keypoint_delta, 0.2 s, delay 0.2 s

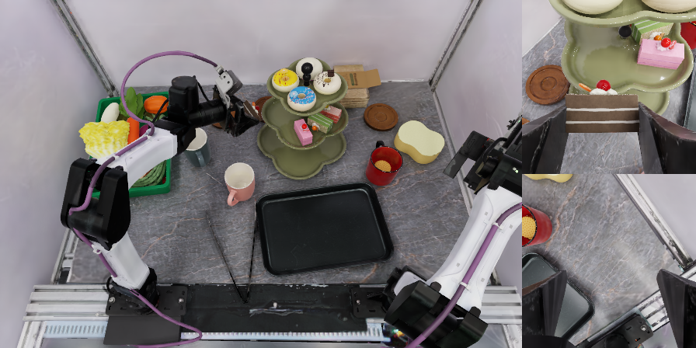R 435 686 367, 39 75 53, 80 1 -60, 92. L -65 721 609, 84 24 48, 49 -1 -87, 61. Camera 940, -4 86 50, 100 5 0

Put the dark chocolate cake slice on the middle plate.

R500500500496499503503500497 L508512504493505511508506486
